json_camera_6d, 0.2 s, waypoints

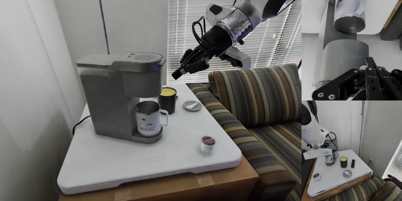R 78 -77 474, -74 62 24, 14 50 -85, 0. Camera 434, -4 -86 -51
{"arm": {"position": [0.078, -0.077, 0.474], "rotation": [0.654, 0.601, 0.459, 0.140, 0.500, -0.854], "gripper": 0.000}}

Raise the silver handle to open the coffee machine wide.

{"arm": {"position": [0.076, -0.078, 0.473], "rotation": [0.640, 0.612, 0.465, 0.141, 0.501, -0.854], "gripper": 0.000}}
